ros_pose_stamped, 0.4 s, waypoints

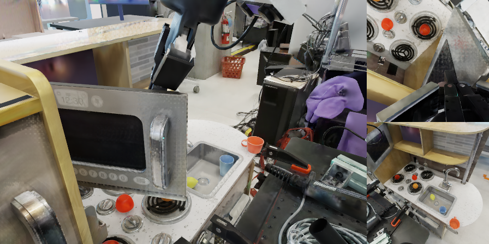R 442 178 387, 26 26 -93, -70 72 1, 0. Camera 223 405 524, 53 -70 -48, -80 -61 0
pose: {position: {x: 0.4422, y: 0.1783, z: 0.3872}, orientation: {x: -0.368, y: 0.911, z: 0.073, w: 0.173}}
gripper: {position: 0.0001}

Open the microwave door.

pose: {position: {x: 0.4355, y: 0.1843, z: 0.3863}, orientation: {x: -0.370, y: 0.909, z: 0.073, w: 0.178}}
gripper: {position: 0.0002}
